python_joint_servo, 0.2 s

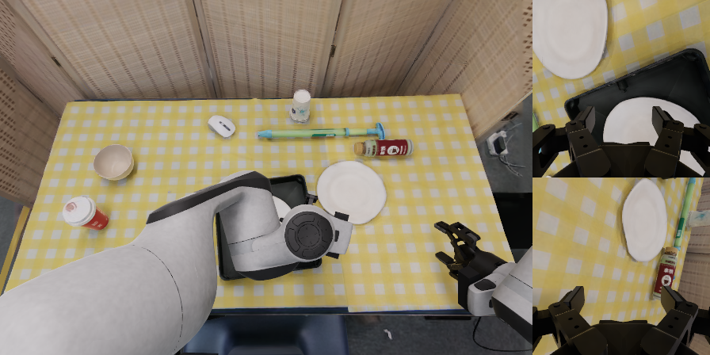R joints -21 -3 -15 -156 90 143 85, 398 -440 125, 66 27 -70, 65 26 72, 85. L joints -10 12 -27 -136 41 162 -13, 439 -108 127, 32 -9 -94, -91 25 -34, 64. Camera 234 -24 857, 41 2 -91, 2 -100 -1
right.servo_j([-0.375, -0.058, -0.268, -2.718, 1.567, 2.490, 1.488])
right.gripper.move(0.085)
left.servo_j([-0.180, 0.214, -0.472, -2.379, 0.722, 2.820, -0.235])
left.gripper.move(0.064)

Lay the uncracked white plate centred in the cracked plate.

left.servo_j([-0.331, 0.393, -0.373, -2.195, 0.957, 2.812, -0.441])
left.gripper.move(0.062)
